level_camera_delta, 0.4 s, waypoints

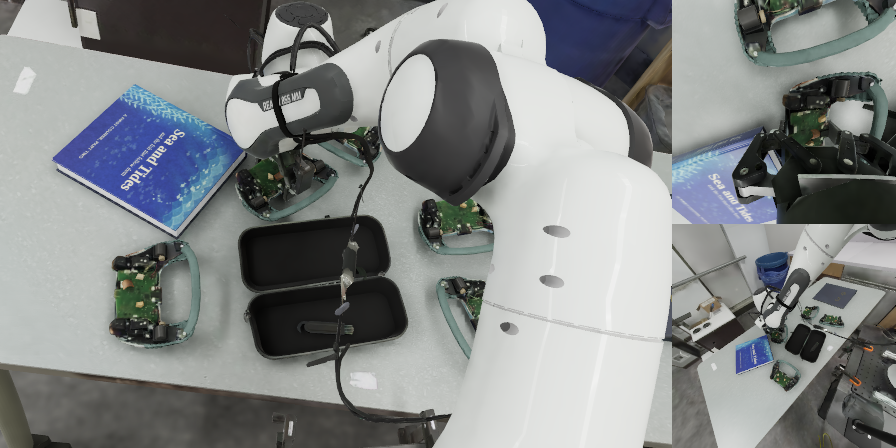R 58 875 661, 2 100 -3, 67 -3 -74, 68. Camera 888, 15 82 55, 98 -18 0

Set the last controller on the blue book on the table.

R500508502500500500460
